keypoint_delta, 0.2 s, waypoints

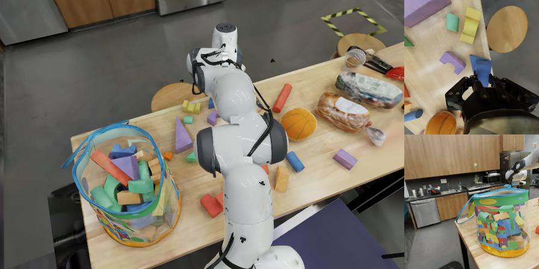R 76 968 803, -1 100 0, -6 0 100, 31. Camera 1031, 0 85 52, 100 0 0

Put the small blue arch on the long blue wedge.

R499500501501500529504500469
